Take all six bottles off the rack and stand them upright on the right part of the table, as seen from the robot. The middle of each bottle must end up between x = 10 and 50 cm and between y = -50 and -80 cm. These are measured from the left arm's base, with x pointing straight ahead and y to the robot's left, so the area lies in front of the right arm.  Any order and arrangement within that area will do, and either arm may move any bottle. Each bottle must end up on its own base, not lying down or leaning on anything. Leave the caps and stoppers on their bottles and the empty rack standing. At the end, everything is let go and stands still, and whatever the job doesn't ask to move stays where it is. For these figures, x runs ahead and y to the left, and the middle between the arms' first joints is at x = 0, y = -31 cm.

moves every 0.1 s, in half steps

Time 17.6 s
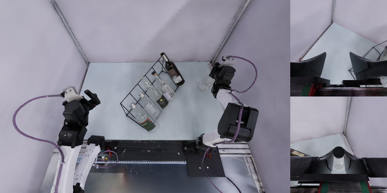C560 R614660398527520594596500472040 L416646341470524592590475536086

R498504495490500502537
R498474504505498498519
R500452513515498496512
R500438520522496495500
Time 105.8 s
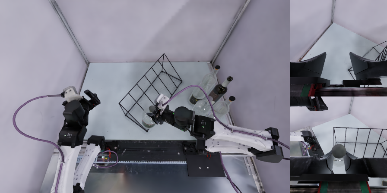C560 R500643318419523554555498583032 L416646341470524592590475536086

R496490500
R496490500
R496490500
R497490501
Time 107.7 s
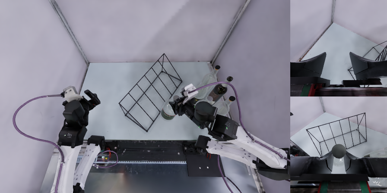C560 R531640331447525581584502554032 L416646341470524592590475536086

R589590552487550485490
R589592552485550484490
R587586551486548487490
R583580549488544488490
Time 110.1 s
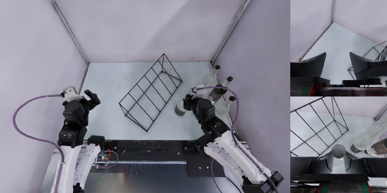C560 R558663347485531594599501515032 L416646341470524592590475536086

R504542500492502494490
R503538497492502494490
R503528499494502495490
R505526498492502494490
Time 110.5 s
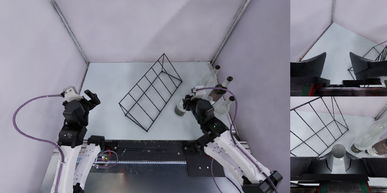C560 R558664348485531594599501515032 L416646341470524592590475536086

R506526496492502494490
R507522494492502494490
R507520494494502495490
R507520494494502495490
R505520494494500495490
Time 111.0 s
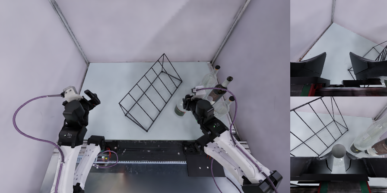C560 R558664348486530594599501514032 L416646341470524592590475536086

R505520494494500495490
R503520493493500497490
R503520493493500497490
R505520494493500497490
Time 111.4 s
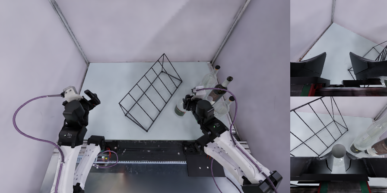C560 R558664348486530594599501514032 L416646341470524592590475536086

R503518493493500497490
R502518495493500497490
R502518495493500497490
R502518495493500497490
R502518495493500497490
R502518495493500497490
R502516495493500497490
R502512495493500497520
R502506495493500497520
R502506495493500497537
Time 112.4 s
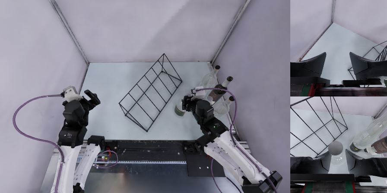C560 R559666347487533594599500514052 L416646341470524592590475536086

R498494499498498499520
R497488503502498501513
R493480506
R493480506505498502500
R493480506505498502500
R494478499
R495474491503498503500
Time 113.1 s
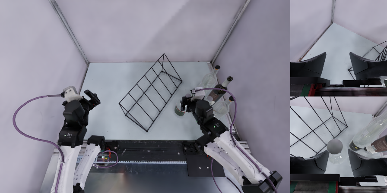C560 R559668346488535593599499514068 L416646341470524592590475536086

R500468471499498502500
R502460453497498503500
R503452435495498502500
R506450428492500503500
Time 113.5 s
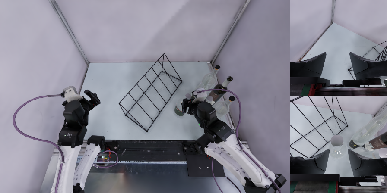C560 R559663340485537592599498517068 L416646341470524592590475536086

R512450435488504503505
R517454444484506501505
R519450458482508501510
R514448469482508501507
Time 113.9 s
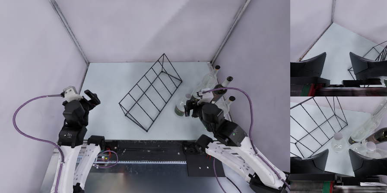C560 R560653332485541590599499517076 L416646341470524592590475536086

R508454477483506499510
R505460480483504499505
R504470482487502500505
R504476486490502502500
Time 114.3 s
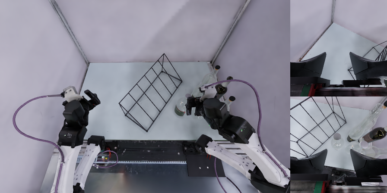C560 R561647330488548587599498515084 L416646341470524592590475536086

R501486489494502504500
R499492493
R497492497
R495490498501500507500
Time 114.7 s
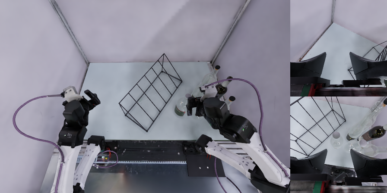C560 R562647329489551585599497514084 L416646341470524592590475536086

R495488498501500507500
R494488499503500508500
R494488499502500505500
R494490499
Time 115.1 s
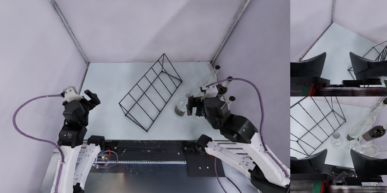C560 R562646329489550586599499514084 L416646341470524592590475536086

R496494500
hold
hold
hold
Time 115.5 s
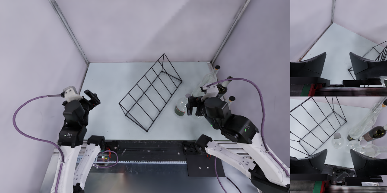C560 R561645329488550586599500514084 L416646341470524592590475536086

hold
hold
hold
hold
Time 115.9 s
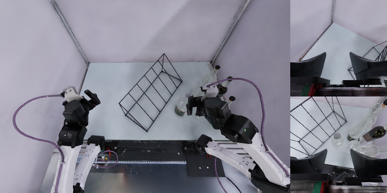C560 R561645329488550586599500514084 L416646341470524592590475536086

hold
hold
hold
hold
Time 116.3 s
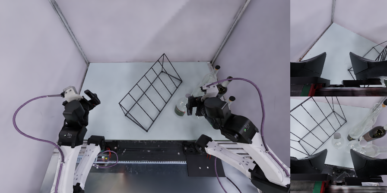C560 R561645329488550586599500514084 L416646341470524592590475536086

hold
hold
hold
hold
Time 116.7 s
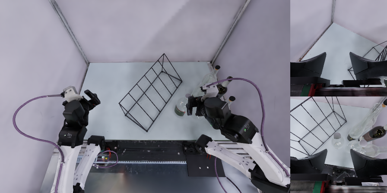C560 R561645329488550586599500514084 L416646341470524592590475536086

done
